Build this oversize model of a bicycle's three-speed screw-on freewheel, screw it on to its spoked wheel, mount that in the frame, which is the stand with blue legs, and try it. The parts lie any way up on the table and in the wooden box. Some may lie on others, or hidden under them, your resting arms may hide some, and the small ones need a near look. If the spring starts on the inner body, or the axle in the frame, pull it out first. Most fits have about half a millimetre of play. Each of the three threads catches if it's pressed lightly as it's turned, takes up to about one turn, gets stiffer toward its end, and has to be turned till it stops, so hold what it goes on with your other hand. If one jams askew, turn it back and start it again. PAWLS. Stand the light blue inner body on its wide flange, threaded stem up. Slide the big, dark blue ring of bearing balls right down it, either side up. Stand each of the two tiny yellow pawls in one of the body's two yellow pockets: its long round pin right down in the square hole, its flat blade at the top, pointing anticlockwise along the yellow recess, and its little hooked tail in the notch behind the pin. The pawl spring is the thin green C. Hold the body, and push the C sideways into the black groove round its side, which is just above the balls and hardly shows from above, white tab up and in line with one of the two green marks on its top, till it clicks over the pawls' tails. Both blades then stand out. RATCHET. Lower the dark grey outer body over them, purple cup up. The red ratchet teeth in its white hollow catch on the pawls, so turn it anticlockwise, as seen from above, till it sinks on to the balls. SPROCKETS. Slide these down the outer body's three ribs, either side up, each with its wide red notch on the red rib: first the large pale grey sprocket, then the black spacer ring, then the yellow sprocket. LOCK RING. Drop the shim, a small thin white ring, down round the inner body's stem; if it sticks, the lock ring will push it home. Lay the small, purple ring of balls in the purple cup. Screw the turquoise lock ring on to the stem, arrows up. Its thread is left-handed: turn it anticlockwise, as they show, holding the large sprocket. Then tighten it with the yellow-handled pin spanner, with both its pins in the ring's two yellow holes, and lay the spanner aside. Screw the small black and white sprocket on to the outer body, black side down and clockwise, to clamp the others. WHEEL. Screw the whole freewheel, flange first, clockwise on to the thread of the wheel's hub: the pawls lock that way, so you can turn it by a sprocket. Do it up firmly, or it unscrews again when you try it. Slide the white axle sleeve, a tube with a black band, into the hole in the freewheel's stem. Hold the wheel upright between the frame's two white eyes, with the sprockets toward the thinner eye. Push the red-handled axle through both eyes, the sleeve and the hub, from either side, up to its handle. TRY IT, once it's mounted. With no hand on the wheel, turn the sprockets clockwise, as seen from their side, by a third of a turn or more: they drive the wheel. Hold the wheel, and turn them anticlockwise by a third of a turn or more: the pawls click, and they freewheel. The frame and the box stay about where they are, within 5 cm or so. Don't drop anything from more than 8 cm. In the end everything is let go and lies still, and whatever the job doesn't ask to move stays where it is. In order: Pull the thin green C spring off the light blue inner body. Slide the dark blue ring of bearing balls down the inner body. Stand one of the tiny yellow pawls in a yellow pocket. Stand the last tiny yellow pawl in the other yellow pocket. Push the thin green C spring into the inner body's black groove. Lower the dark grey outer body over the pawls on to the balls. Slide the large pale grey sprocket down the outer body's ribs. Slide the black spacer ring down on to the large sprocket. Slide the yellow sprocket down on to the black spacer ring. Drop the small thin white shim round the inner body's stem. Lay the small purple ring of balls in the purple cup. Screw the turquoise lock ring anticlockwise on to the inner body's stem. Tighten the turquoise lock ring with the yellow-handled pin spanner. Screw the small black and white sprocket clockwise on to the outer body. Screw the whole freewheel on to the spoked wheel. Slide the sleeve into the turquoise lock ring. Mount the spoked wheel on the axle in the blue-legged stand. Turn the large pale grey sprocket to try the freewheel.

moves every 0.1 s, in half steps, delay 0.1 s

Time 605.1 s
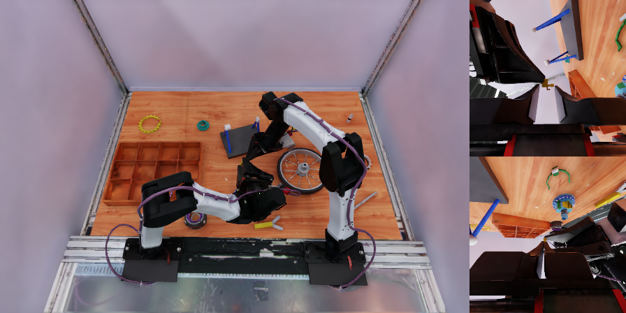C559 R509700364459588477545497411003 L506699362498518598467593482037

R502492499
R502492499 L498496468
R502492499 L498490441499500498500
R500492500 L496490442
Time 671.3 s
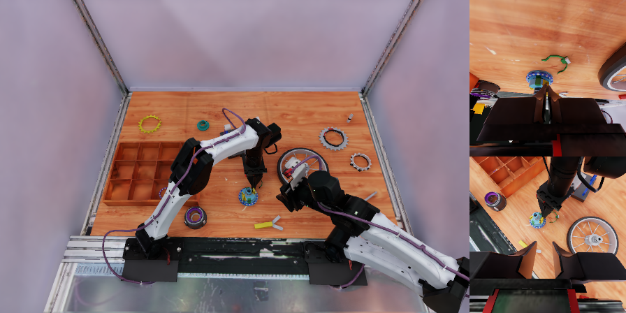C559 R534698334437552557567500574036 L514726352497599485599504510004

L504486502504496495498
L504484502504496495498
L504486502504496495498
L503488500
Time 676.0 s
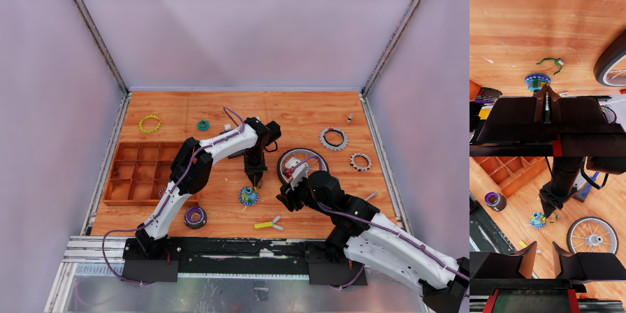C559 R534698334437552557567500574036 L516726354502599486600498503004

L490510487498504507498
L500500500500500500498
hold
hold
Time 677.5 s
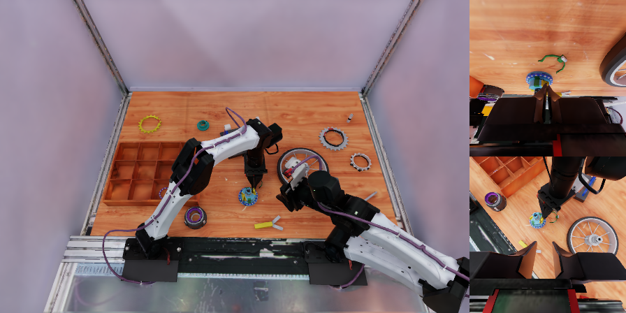C559 R534698334437552557567500574036 L515726352499599485600502501004

L496486501504494499498
L497486502504494499498
L497486502504494499498
L497486502
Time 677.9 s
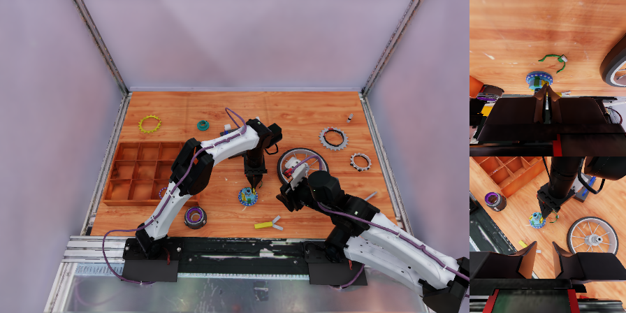C559 R534698334437552557567500574036 L514726352499599485600502502004

L500486503
L502486506
L505486506
L506486505
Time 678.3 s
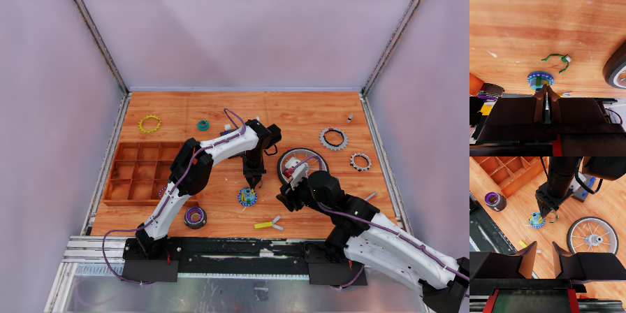C559 R534698334437552557567500574036 L513726351497599486600503503004

L508488504
L508492504
L505498504
L505500504
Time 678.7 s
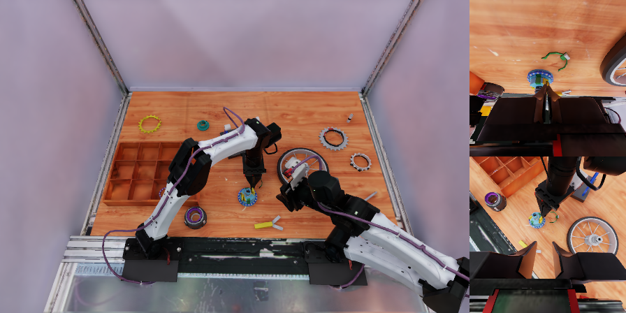C559 R534698334437552557567500574036 L513724352498599487600502504004

L505500504
L505500504
L505500504
L504500502
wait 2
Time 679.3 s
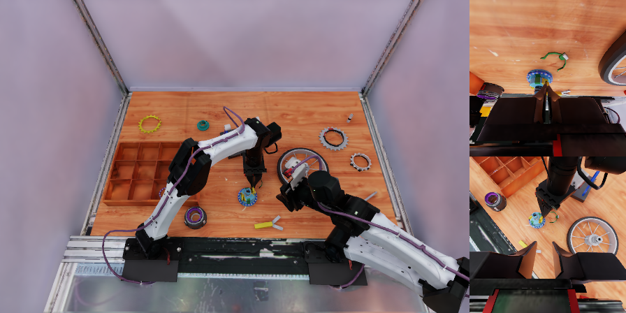C559 R534698334437552557567500574036 L514724352499599487600502504004

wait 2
L498504497498502501498
L495506494496504501498
L495508494496506501498
L497510492496506501498
L498514494
L498518494
L497520492
L494524492
L493524490495504504498
L491522489495504504498
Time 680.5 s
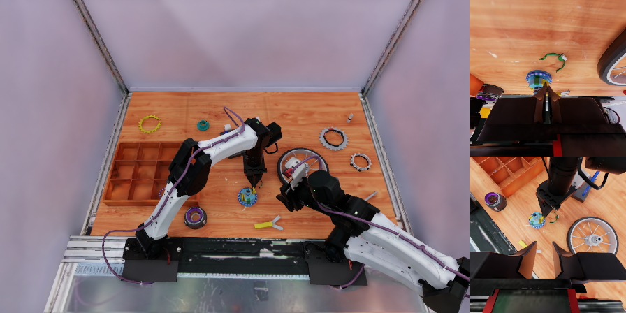C559 R534698334437552557567500574036 L514724352500599488600501503004

L493518490495504504498
L491520489495504504498
L493518490495504504498
L491518489495504504498
L491518489495504504498
L493518490495504504498
L493518490495504504498
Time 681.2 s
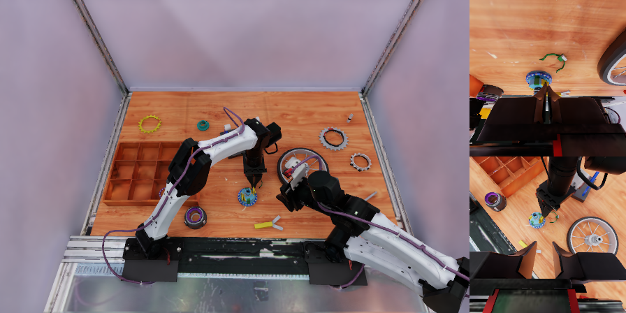C559 R534698334437552557567500574036 L514725352500599488600500503004

L493518490494502505498
L493512490494502505498
L493504490494502505498
L491500489494502505498
L493496490
L493496490
L493496490
L493496490
L493496490
L495496494
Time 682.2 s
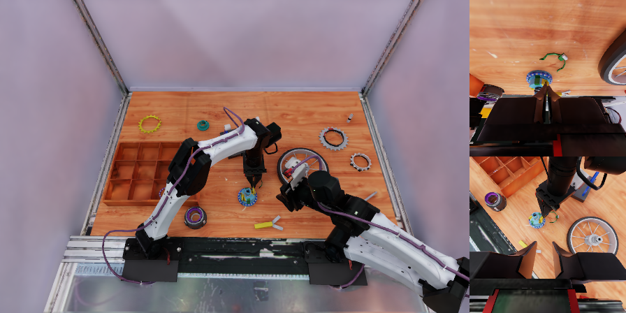C559 R534698334437552557567500574036 L514724352499599487600501502004

L499498496
hold
L500506497
L500508497
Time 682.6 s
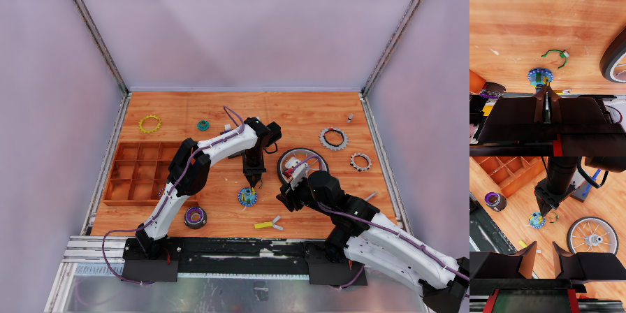C559 R534698334437552557567500574036 L513723351499599486600501502004

L500506500
L502504499
hold
hold
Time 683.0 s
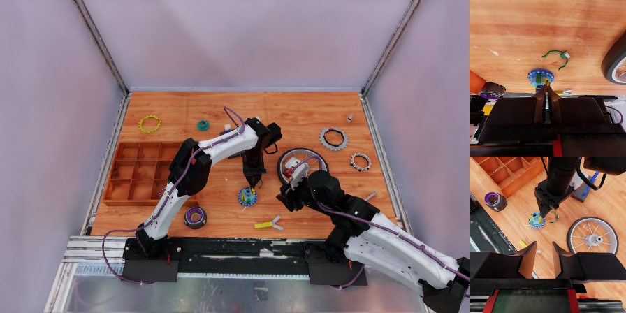C559 R534698334437552557567500574036 L513724351498599486600502501004

hold
L501504502
L501508502
L501510502500498500498
L503514500
L503516500498498501498
L501518502
L501518502500498503498
L502516503
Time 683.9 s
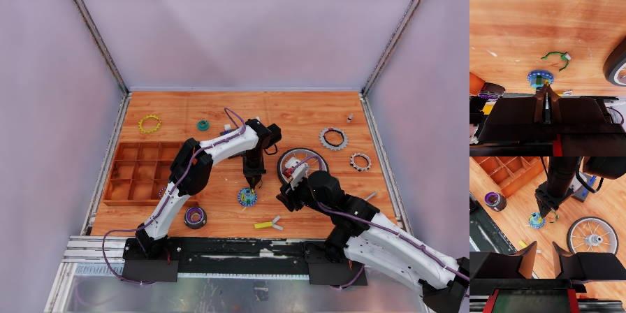C559 R534698334437552557567500574036 L513726351497599484600503501004

L502512503
L502508503
L502508503
L502508503
L502508503
L502508503
L502508503
L502508503
L500508503
L500508503
L500508503
L501508502
L501506502
L501506502
L500506500498500501514
L501504502498500501505
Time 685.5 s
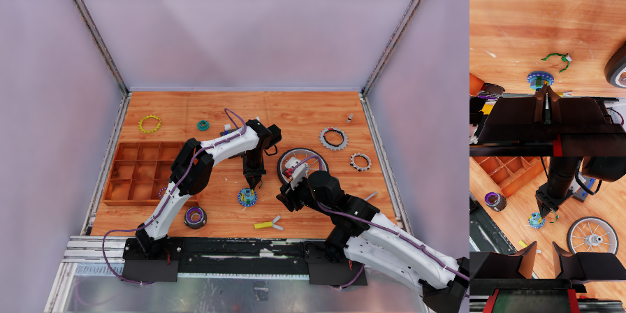C559 R534698334437552557567500574036 L513726351497599484600503502004

L500504500498500501506
L494504502
L496502501
L496502501
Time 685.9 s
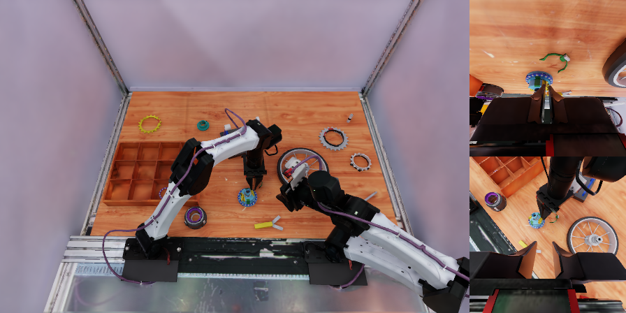C559 R534698334437552557567500574036 L514726351498599484600503502009

L496502501
L496502501
L496502501
L496502501
L496502501
L496502501
L496486501
L496472501
L496442501501502502500
L496412501
L489410499
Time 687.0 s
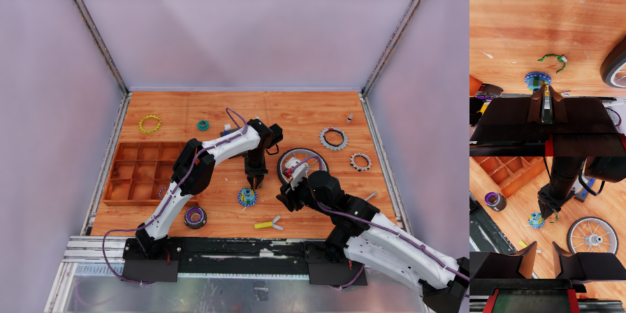C559 R534698334437552557567500574036 L515725352498599484600502502010

L484420495513506500500
L473438488522510499500
L473444485534514494508
L485434494546518485508
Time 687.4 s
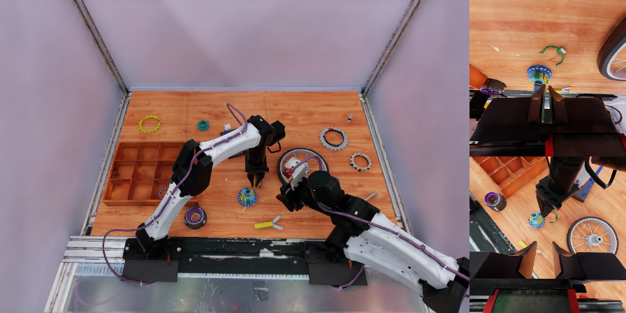C559 R534698334437552557567500574036 L514721350495599488600505500011

L497430510557520476509
L501440517559522475500
L503450523562522475506
L505454526562522475500
